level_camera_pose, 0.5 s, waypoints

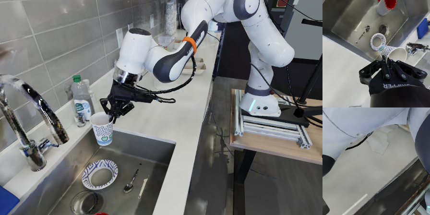R -190 449 567, -36 92 -14, -84 -39 -38, 9. Camera 742, 0 57 82, 100 0 0
R453612392464592486416461462009

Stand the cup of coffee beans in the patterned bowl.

R442648383467593484416464460009
